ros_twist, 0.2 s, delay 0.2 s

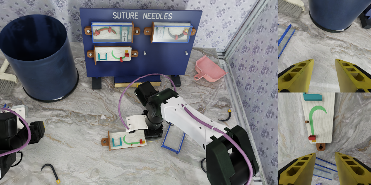R 301 -134 55, 2 1 -100, 99 12 2, 44. L 311 296 60, 68 -4 -73, 12 -98 16, 48. Camera -1 2 841, 51 -11 -85, -4 -99 11

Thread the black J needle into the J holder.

right_twist: {linear: {x: 0.003, y: 0.002, z: 0.000}, angular: {x: 0.00, y: 0.00, z: 0.00}}
right_gripper: {position: 0.044}
left_twist: {linear: {x: -0.166, y: -0.093, z: 0.013}, angular: {x: -0.10, y: 0.85, z: 0.26}}
left_gripper: {position: 0.027}
